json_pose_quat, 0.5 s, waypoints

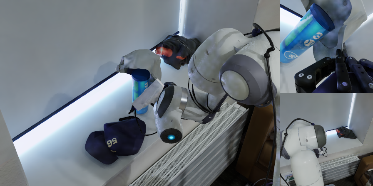R 648 -50 203, 84 -50 -21, -22 -68 70, 4. Camera -168 588 1081, 63 -41 -66, -55 -84 0
{"arm": {"position": [0.648, -0.050, 0.203], "rotation": [0.388, 0.772, 0.105, 0.492], "gripper": 0.004}}

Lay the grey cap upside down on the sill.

{"arm": {"position": [0.666, -0.116, 0.199], "rotation": [0.300, 0.791, -0.074, 0.529], "gripper": 0.000}}
